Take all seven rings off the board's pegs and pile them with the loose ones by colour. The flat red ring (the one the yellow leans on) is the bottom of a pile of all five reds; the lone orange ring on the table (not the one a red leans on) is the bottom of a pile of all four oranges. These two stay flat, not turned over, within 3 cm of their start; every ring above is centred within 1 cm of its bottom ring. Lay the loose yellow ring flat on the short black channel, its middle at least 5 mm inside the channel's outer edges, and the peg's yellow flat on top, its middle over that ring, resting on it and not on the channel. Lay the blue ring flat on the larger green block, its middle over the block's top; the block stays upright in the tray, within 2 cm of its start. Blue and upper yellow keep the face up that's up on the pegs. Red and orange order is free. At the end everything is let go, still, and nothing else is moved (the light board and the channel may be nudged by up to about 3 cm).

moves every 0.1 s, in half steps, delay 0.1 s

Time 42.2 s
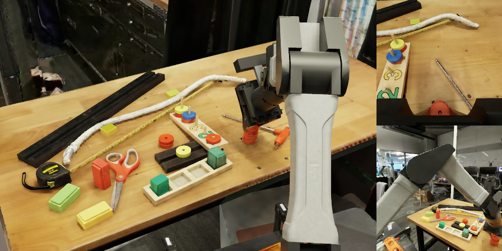C534 R535653476471570565591499541033

hold
hold
R500458513508500499517
R502420523519500499517
R502394529523500498510
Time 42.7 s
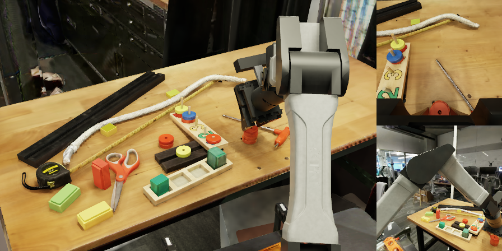C534 R535653476471570565591499541052

R503372531527500499500
R489376517521504499514
R477396500513506500515
R437424480500506500506
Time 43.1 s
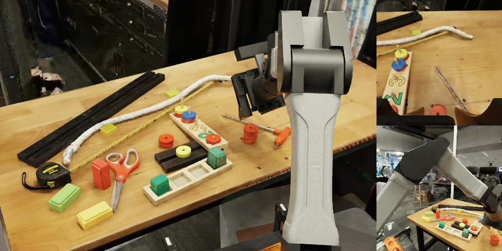C534 R534642478471565570592497540066

R404450465491506499500
R392476454487506498500
R397488452484508497500
R438530452478510493500
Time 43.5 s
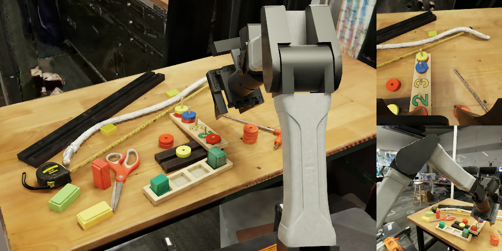C534 R515643470469572561590503543063

R470568458475512490500
R496564472482512492500
R510562479484510491500
R509536490491506493500
